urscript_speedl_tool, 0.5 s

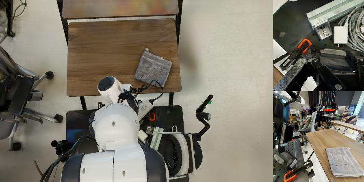R -3 1152 155, 34 90 -26, -69 5 -72, 56. Camera 1297, -1 97 25, 100 1 0

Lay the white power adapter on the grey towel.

speedl(in_tool([0.015, 0.028, 0.028, 0.02, 0.07, -0.03]), a=5)
rq_move(93)
